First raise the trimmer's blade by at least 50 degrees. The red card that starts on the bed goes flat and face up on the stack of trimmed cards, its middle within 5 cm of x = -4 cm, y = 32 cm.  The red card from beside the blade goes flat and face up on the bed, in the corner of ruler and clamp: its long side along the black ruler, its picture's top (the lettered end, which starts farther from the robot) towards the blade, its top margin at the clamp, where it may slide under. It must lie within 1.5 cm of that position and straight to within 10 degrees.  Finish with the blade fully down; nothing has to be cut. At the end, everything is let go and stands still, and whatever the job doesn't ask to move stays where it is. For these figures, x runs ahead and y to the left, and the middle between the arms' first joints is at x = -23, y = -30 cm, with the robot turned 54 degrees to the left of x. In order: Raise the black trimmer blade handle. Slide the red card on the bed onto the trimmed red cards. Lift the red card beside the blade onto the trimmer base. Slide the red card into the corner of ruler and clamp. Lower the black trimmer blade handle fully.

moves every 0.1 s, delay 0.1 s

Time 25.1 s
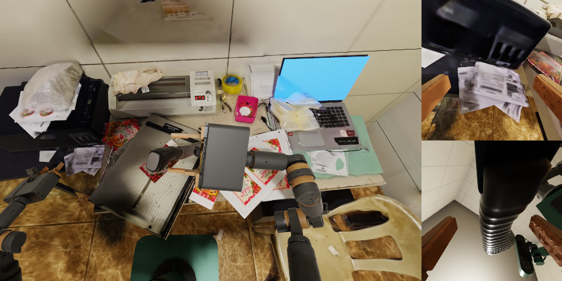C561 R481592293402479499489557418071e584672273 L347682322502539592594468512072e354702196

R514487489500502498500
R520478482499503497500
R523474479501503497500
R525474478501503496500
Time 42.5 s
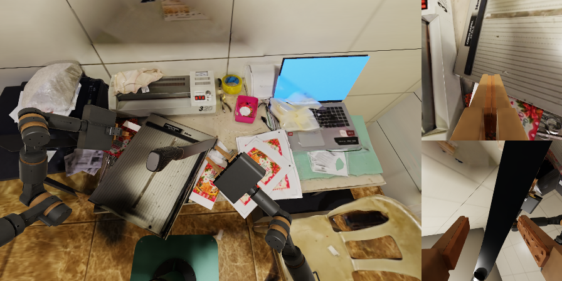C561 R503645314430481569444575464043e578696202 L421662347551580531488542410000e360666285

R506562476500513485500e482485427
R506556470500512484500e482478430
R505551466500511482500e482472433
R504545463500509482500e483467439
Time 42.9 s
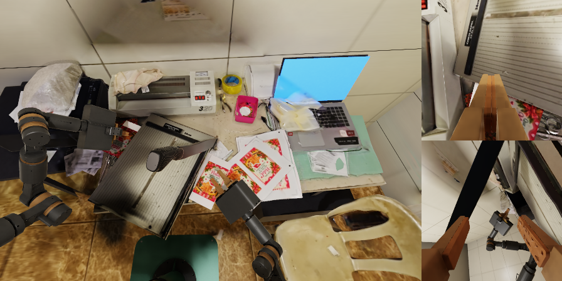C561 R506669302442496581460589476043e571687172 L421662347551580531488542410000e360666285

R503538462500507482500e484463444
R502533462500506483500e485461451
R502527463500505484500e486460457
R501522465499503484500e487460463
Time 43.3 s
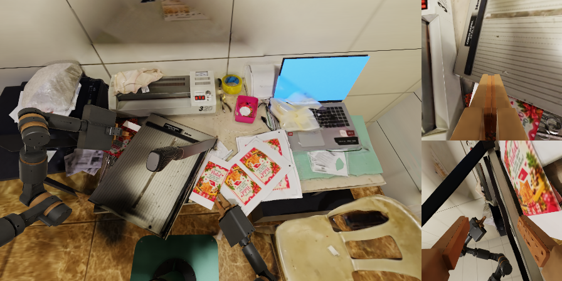C561 R508683286451508587484597482043e565672150 L421662347551580531488542410000e360666285

R501517468499502485500e488462469
R500513471499502487500e490465475
R500509476499501490500e492470480
R499507481499500492500e495476486
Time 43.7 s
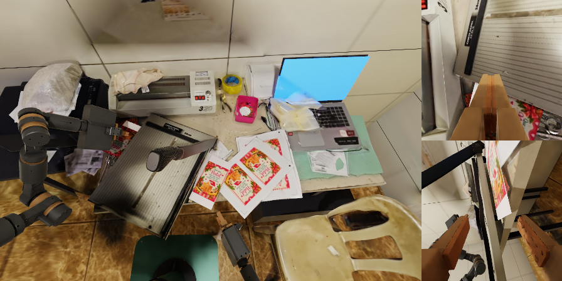C561 R508689274456518588504598481043e560658138 L421662347551580531488542410000e360666285

R500504486500500494500e495482490
R500503492500500497500e498490495
R499502497e498496498
hold
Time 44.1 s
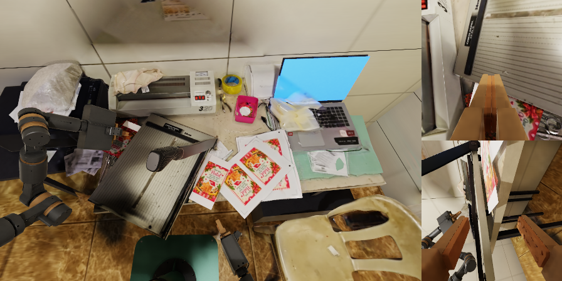C561 R508690270457521588510598482043e559652135 L421662347551580531488542410000e360666285

hold
hold
hold
R498502505502500501495
R495504510505500503495
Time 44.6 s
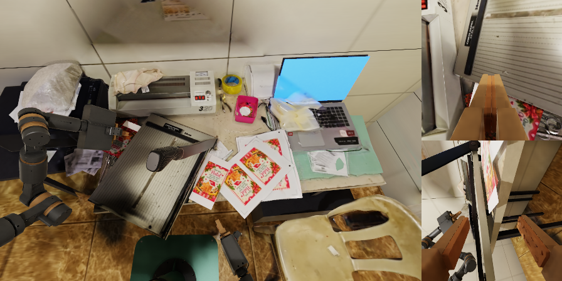C561 R508690271457519588509598483041e560654136 L421662347551580531488542410000e360666285

R494505511507500503500
R494506511506500502500
R494506511506500502500
R496504507504500502500
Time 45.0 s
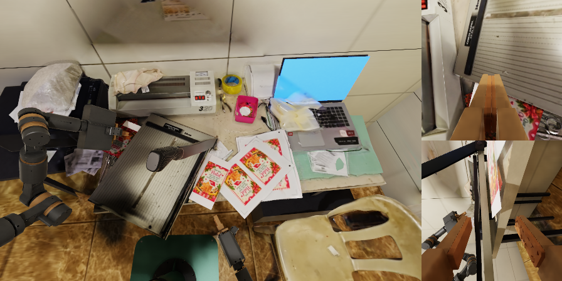C561 R506692276457508590504600493039e563662141 L421662347551580531488542410000e360666285

R495503508502499501500
R494502511502500501500
R494501512503500501500
R494502512503500501500
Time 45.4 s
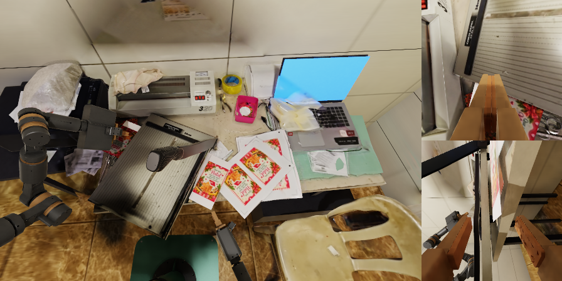C561 R504694280456505590503600496039e563668146 L421662347551580531488542410000e360666285

R494502513502500501500
R494502513502500502500
R494502512
R496501507501500500500
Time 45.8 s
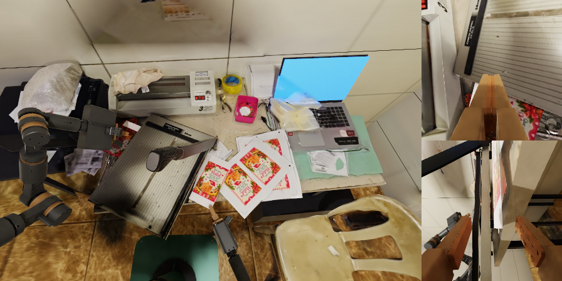C561 R501694285456501590501600499039e562673150 L421662347551580531488542410000e360666285

R499499502501500500461
R500500500500500500461
R500501500500500500471
R500500500500500500482
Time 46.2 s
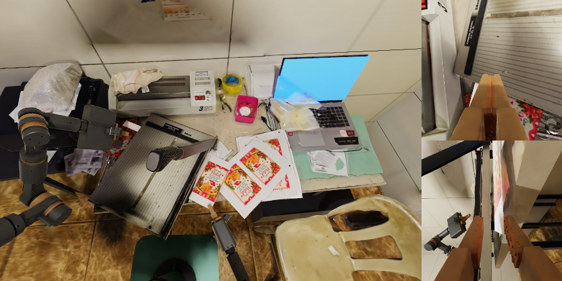C561 R501694286456500590501600500006e561675151 L421662347551580531488542410000e360666285

R500500500500500500494
hold
hold
hold
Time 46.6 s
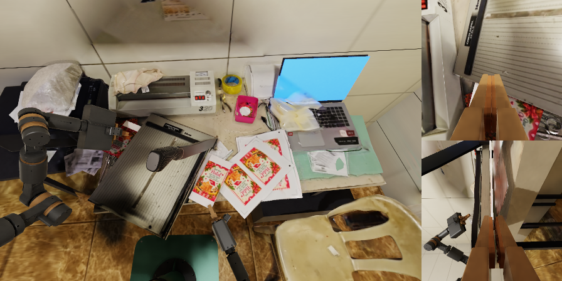C561 R500695286456501590501600500001e560674151 L421662347551580531488542410000e360666285

R500493500
R500486500
R494484492500499500499
R486484483500497500499
R484484480500496500499
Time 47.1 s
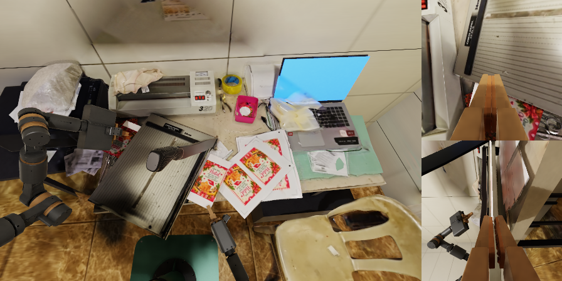C561 R497688282454500589500600500002e559671148 L421662347551580531488542410000e360666285

R484484480500497500499
R484485480500497500499
R484485480500496501499
R484484481500497501499
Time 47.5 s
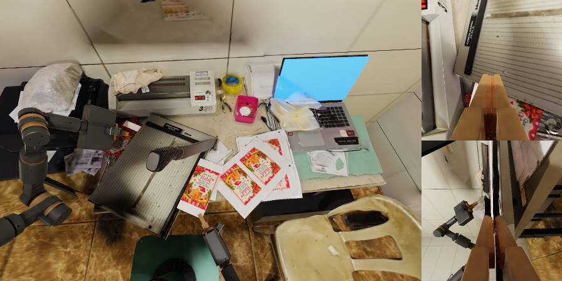C561 R490681274450500586500600500001e560664143 L421662347551580531488542410000e360666285

R484484480500497500499
R491491489
R498499498
hold
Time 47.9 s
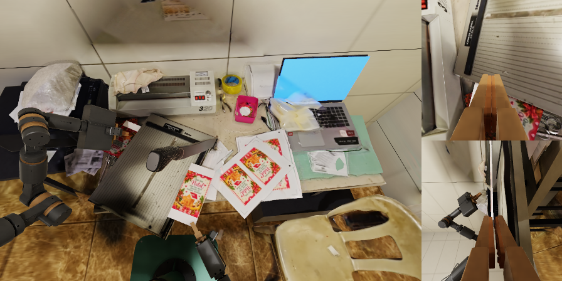C561 R486677268447500585500600500002e560660140 L421662347551580531488542410000e360666285

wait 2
R495500497500499500499
R489500496500497500499
R487501496
R487501495500498500499
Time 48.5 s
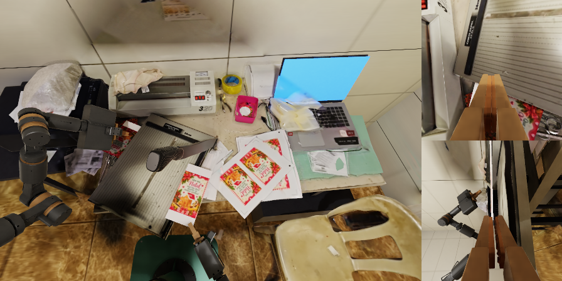C561 R483677267445500583500600500001e560661141 L421662347551580531488542410000e360666285

R486501495500497500499
R487501496500497500499
R487501495500497500499
R491501496
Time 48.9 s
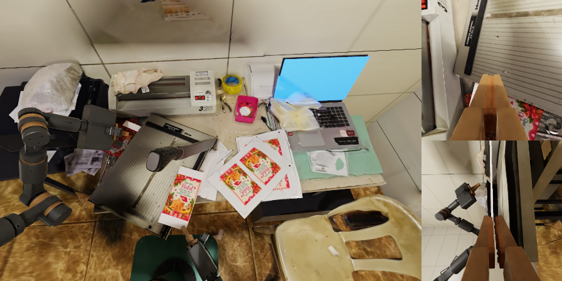C561 R477678265441500581500600500001e559662141 L421662347551580531488542410000e360666285

R491500497500498500499
R487500496
R487501496500498500499
R487501495500497500499
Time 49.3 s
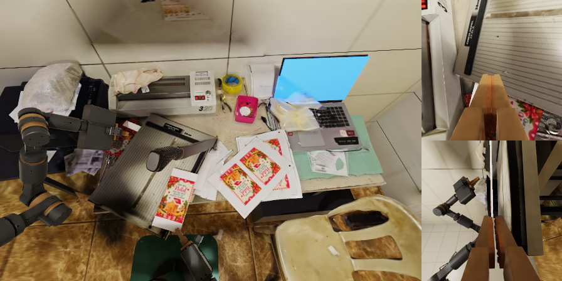C561 R473678263439500579500600500001e558663142 L421662347551580531488542410000e360666285

R487501495500497500499
R487501496500497500499
R487501496
R491500497500498500499
